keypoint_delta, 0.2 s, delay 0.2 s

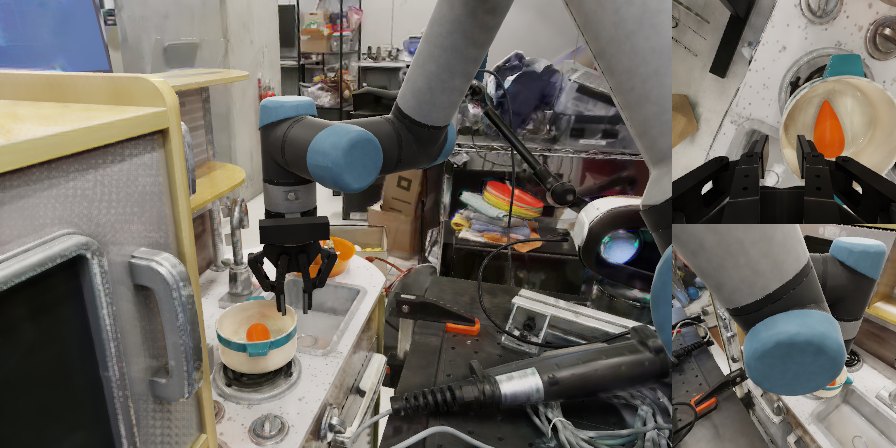R -64 379 664, 0 100 0, -99 0 -15, 26. Camera 483, 0 36 93, 100 0 0

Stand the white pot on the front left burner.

R500522499506500501497501499
